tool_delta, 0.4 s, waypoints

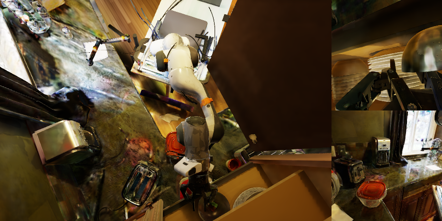R 127 811 -186, 8 42 -90, 99 -16 1, 35. Camera 1396, 0 97 23, 100 0 0

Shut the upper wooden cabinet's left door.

R492502406500500500499
